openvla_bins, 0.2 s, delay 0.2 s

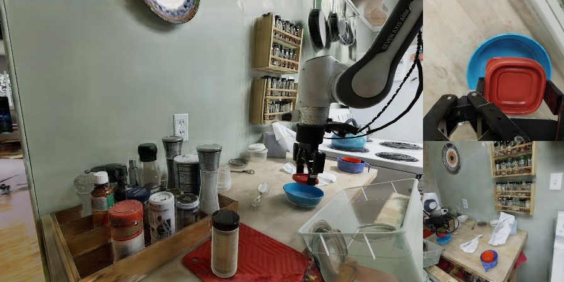R 286 115 625, -1 98 19, 4 19 -98, 69. Camera 307, 1 -98 -19

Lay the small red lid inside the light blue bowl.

128 128 128 128 128 128 83
